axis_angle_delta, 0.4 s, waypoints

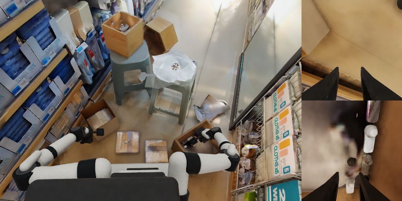R 377 -416 114, 12 8 -99, 84 52 15, 28. L 322 339 261, 0 0 -100, -99 -17 0, 31. Camera -99 -33 1359, 55 -2 -84, -3 -100 1

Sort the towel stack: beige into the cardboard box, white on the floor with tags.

right position: 0.0 0.0 -0.3; rotation: 0.94 -0.32 0.15 0.4; gripper: 2.8
left position: 0.0 0.0 0.0; rotation: 0.32 -0.17 0.93 0.1; gripper: 3.2
